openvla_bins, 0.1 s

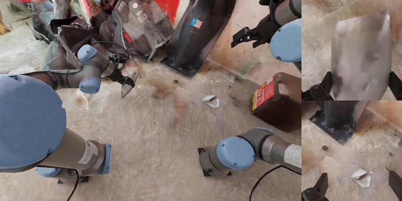R 383 -228 557, -6 8 99, 100 0 6, 88. L -135 -96 807, 43 32 85, 83 24 -51, 82. Camera 749, 3 -56 -83

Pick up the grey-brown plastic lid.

128 128 128 128 128 128 255 143 132 122 118 131 115 123
